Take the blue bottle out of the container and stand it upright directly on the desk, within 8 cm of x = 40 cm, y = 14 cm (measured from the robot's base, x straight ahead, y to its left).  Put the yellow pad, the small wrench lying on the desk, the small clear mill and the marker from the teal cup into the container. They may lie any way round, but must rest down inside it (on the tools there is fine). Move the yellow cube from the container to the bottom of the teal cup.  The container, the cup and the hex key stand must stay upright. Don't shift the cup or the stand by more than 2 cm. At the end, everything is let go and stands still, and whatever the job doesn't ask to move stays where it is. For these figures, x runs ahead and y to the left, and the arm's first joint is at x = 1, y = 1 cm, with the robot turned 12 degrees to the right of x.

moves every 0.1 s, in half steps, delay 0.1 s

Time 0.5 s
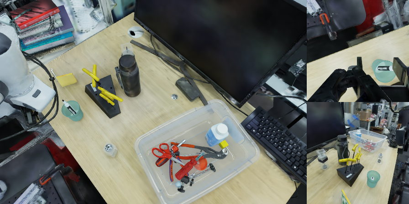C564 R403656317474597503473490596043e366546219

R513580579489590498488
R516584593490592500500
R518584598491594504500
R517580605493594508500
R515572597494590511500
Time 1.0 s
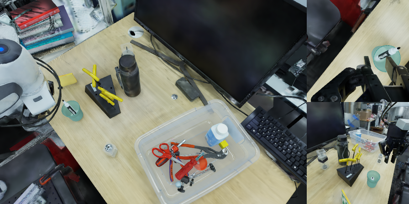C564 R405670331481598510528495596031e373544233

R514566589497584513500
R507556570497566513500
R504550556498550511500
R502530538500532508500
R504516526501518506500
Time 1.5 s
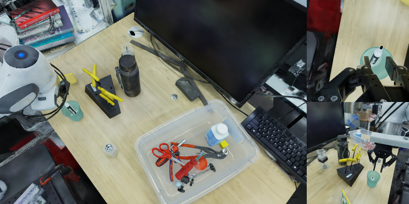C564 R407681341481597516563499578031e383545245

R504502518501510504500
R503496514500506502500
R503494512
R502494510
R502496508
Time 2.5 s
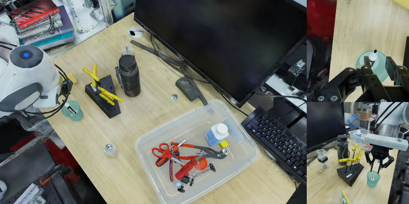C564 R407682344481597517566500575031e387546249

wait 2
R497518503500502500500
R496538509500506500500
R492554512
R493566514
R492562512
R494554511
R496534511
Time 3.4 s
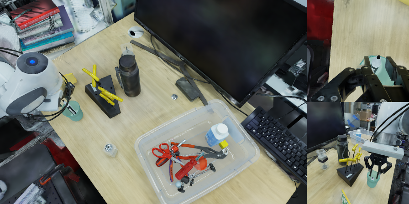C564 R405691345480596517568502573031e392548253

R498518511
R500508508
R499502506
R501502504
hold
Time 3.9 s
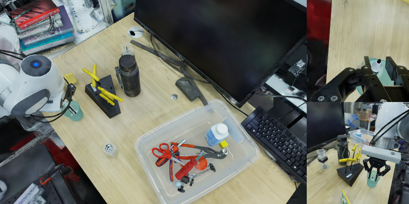C564 R405693346480596518568501573031e395549256

hold
R503504495
R503504495
R503502495
R501502496
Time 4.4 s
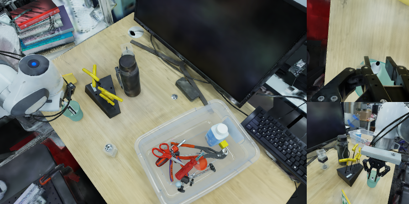C564 R405693346481597518568500573031e395549256

R499500496
R499500496
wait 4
R500498500500500500468
R500498500500500500468
R500498500500500500472
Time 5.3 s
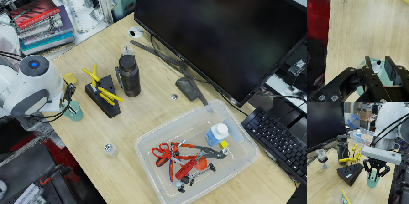C564 R405694346481597518568500573018e395549256

R500498500500500500482
R500498500500500500484
R500498500500500500484
R500498500500500500484
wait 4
R500476500
R500456500
R500412498
R497374495
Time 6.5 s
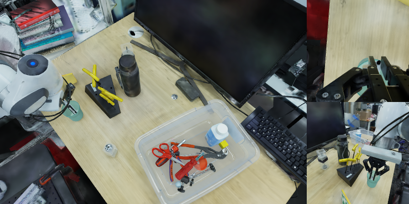C564 R406690346482597518568499574015e391548253

R508338492498498502490
R522318489500496502490
R558326475503488497490
R588346464505480495490
R625394452507468492490
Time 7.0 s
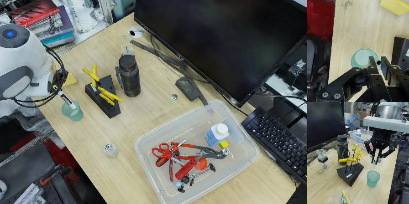C564 R412662345484597519565496576015e379544239

R649434444504462491490
R663478441504456489490
R667504442504452489490
R666522445503448487490
R667534449503446487490
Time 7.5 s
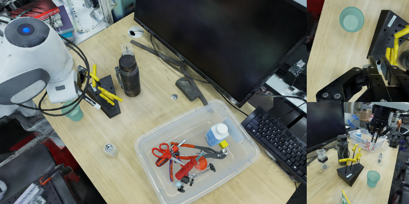C564 R441653333490598520545486588015e378544234

R670536452503442485490
R674536453504440483490
R677526448503434479490
R678518444505430476490
R677506440504424472490
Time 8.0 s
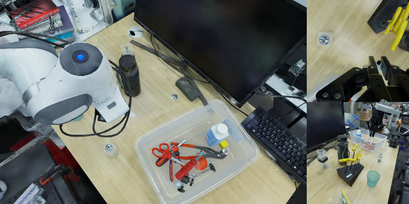C564 R470657320496598520509481598015e388544238

R676496436501420469490
R679498440499416467490
R682500445498414466490
R687522456497416468490
R691542466495418468490
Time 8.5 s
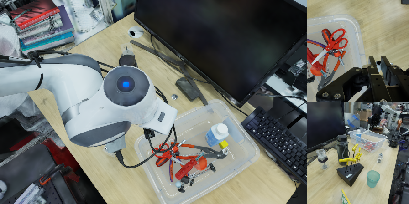C564 R500654308507597521459483589015e400547240

R683580476492426471490
R675610486492432473490
R650646493491444479490
R629668498495454485490
R597676503496468491490
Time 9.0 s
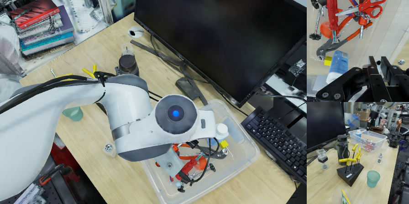C564 R526669302515597521427497568015e418554246

R573674506498476492490
R552648511501484496490
R538622512503490497490
R529590512504494499490
R525568509506496499490
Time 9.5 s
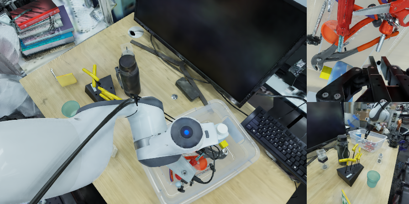C564 R533694302516597519421501561015e433566251

R520552508506496499490
R517544504506496499490
R515534503504496501490
R515528503
R515522503
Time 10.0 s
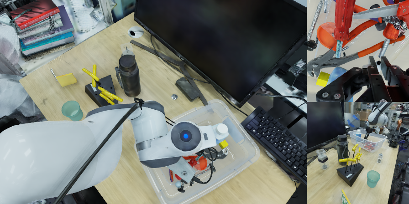C564 R534699302516597520421501561015e436569252

R513520503
R513520503
R511520502
R511520502
R508516500
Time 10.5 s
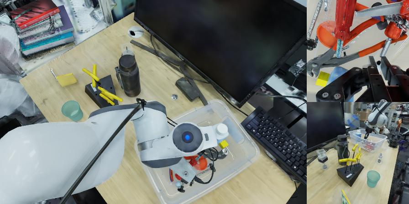C564 R535701303516596521420500560015e438570252

R505508503
hold
R499496504
R496494501
R496496499
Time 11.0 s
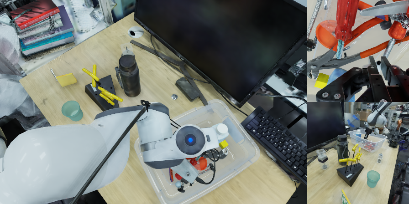C564 R536702303516596522420499560015e439572252

R497496497
R497496497
R497498497
R497496497
R497498497
R495498497
R497496497500500498540
R495496497500500498540
R495496497500500500540
R495498497500500500534
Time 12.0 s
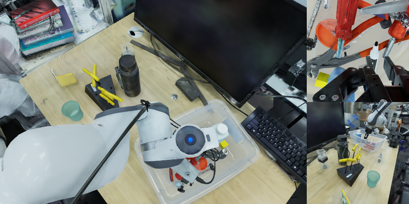C564 R536702303516596522420499560035e439571252

R492478492500500500524
R491460488500500500514
R512422491498502500505
R531390493
R566372500497506505500
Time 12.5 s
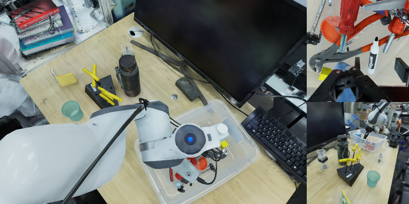C564 R538694302517596523420500560059e437569251

R594364508495512505500
R613382522493514506500
R622406534493514506500
R607448540493512504500
R597486540495508503500
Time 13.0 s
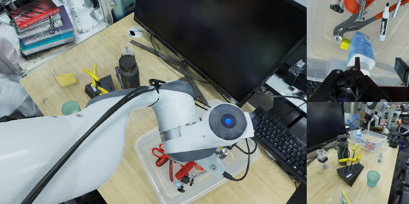C564 R553668305518596522424499565059e436568250

R570516530493506504500
R549528518493504504500
R532528507493504504500
R523522503492502502500
R516516500492502502500
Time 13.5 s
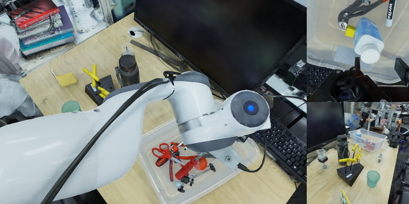C564 R560668309518596522425498566059e441574253

R515512501492502502500
R513510503494502501500
R513504505
R511498504
R506494501
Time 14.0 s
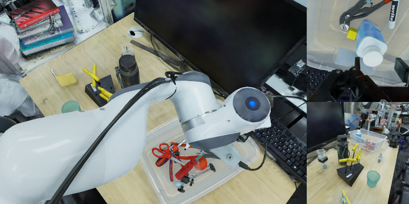C564 R562671309517597519426500567059e442576254

R502494500
R500496498
hold
R496500499
R496500499
R496500499
R496500499
R496500499
R496500499
R496500499
R500520502
R504540507
R509558512
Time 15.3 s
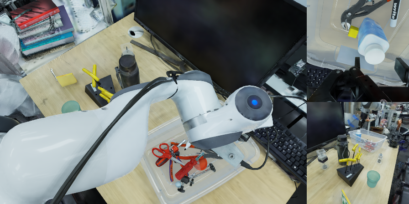C564 R562671309517597519426500567059e443578255

R514568517
R519560520
R526548523
R527528521503500495500
R527512519505500493500
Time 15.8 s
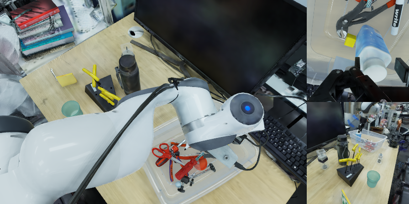C564 R561682309514597517426499567059e445581256

R524502515505500493500
R521498514505500493500
R520498514503500495500
R519500512503500495500
R517502511
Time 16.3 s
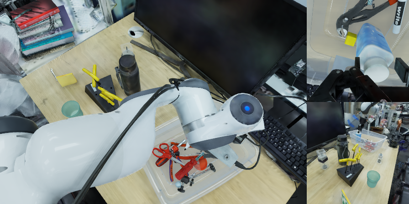C564 R563682310515597518425500567059e446583256

R512504508
R507504505
hold
hold
hold
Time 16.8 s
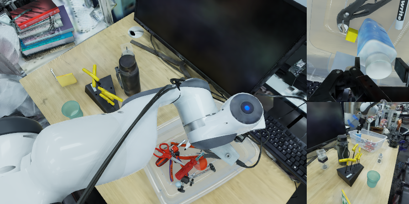C564 R565682312517597519425500567059e447584257

R498498498
R498498498
R497498497
R497498497
R497498497
R496498499
R496498499
R496498499
R496498499
R496498499500500500460
R496500499500500500460
R496500499500500500460
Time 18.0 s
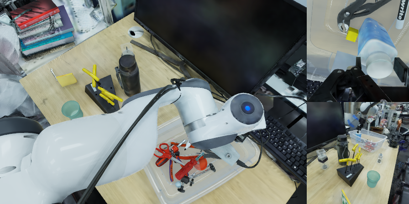C564 R565682311517597519426500567046e447584257

R496500499500500500460
R497502497500500500460
R497502497500500500461
R497502497500500500461
R497502497
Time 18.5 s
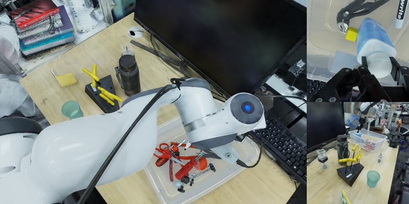C564 R565682312517597519426500567039e447584256

R497502497
R497502497
R497502497
R497480497
R498458498
R482424494500502502490
R465390491500504502490
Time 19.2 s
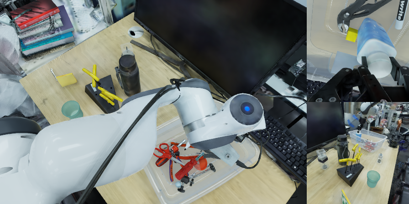C564 R564681311517597519426500567039e445581256

R424364482499510504490
R390352473497514505490
R355358467495520507490
R336366463493522508490
R323380459493526508490
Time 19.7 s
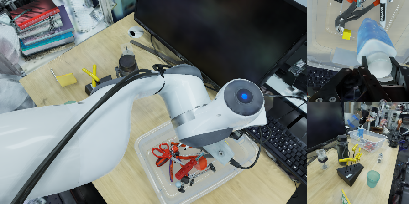C564 R550659308517597519432498573039e431566251

R319388458493528506490
R315398461493530506490
R314402465493534506490
R312414476493540504490
R315422486495544503490
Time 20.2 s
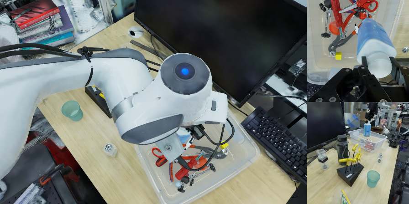C564 R518644303515598512447497585039e406549242

R314440500494550501490
R314454513496556501490
R320476521496562499490
R326494528495566497490
R337514530495568495490
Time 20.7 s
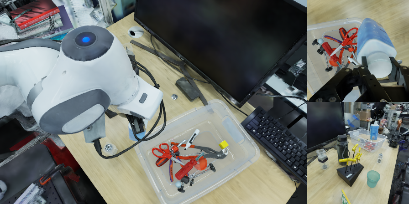C564 R483642307514599504479499598039e384544233

R345528530494570493490
R354544526496570491490
R360552525495570489490
R368560523499568486490
R375564526500566482490
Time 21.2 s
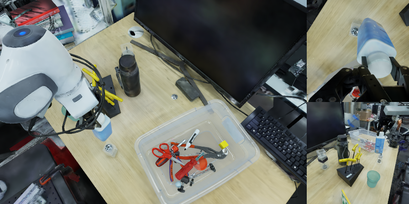C564 R451657310514599492522505597039e372544231

R391562526502560481490
R403558526502554481490
R424546527504544483490
R441538531505538487490
R463532535506526489490
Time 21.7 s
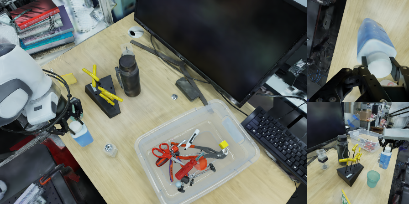C564 R430673308519597484554504584039e368545233

R480528539507518492490
R495524542505510495490
R506522544505506497490
R512516546506502499490
R513512548506500501490
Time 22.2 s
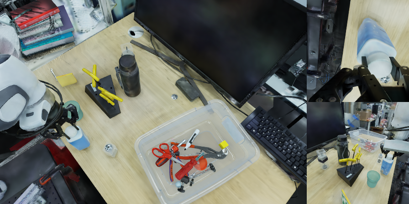C564 R426681307520596482561502580039e369545236

R513506548506500501490
R513502548506500499490
R508500547506500499490
R508500547506500501490
R508500547506500501490
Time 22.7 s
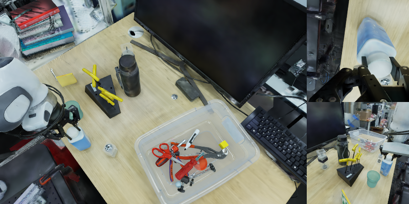C564 R426682307521596481560502580039e371545237

R508500547507500503490
R508500547507500503490
R508500547507500503490
R508500547507500503490
R508500547507500503490
R508500547507500503490
R508500547507500503490
R508500547507500503490
R508500547507500503490
R508500547507500503490
R500500500500500500490
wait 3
R499500506
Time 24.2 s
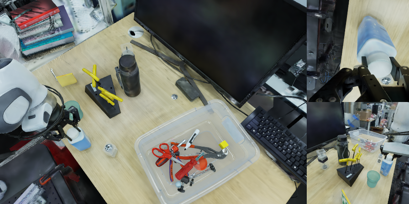C564 R427682306522596482560501580039e370545237

R498500509
R498500509
R498500509
R498490519
R500480529
R500480539
R503478551
R504480556
R506482562
R508486562
